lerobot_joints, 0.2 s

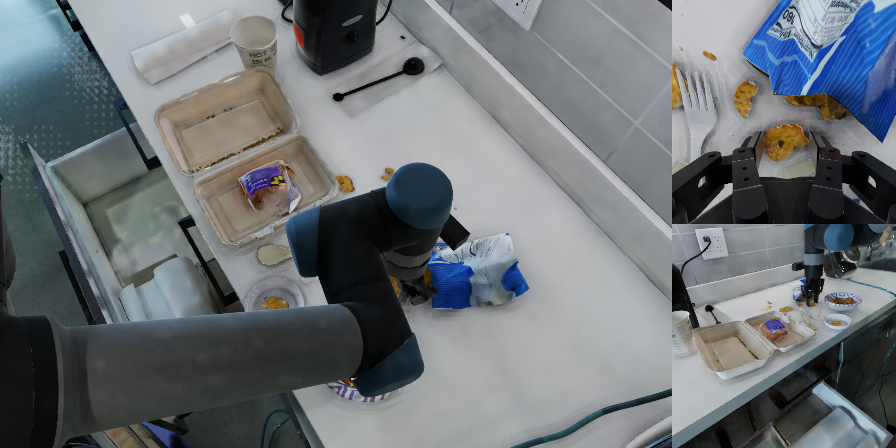R joints -211 -69 105 -125 -90 -20, 558 -174 18, 0 1 -100, -19 -98 -1, 42. Camera 265 -299 815, 35 30 -89, 65 -76 0
{"j1.pos": -210.6, "j2.pos": -69.4, "j3.pos": 104.6, "j4.pos": -125.1, "j5.pos": -89.9, "j6.pos": -19.8, "grip.pos": 50}

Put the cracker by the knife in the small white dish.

{"j1.pos": -210.6, "j2.pos": -69.7, "j3.pos": 104.8, "j4.pos": -125.3, "j5.pos": -89.9, "j6.pos": -19.8, "grip.pos": 46}
